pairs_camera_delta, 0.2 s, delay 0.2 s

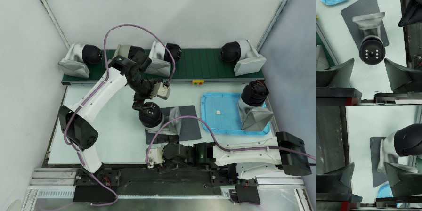R 29 191 864, -61 3 79, -2 -100 2, 86. L -36 -13 860, 53 52 67, -29 85 -43, 86. Camera 951, -2 -51 -86

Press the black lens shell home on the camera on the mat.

R: position x=+0 y=+0 z=+0 rotation rx=+0.0 ry=+0.0 rz=+0.0 grip=+1 | L: position x=-2 y=+9 z=+5 rotation rx=-2.3 ry=-1.5 rz=+0.9 grip=-80
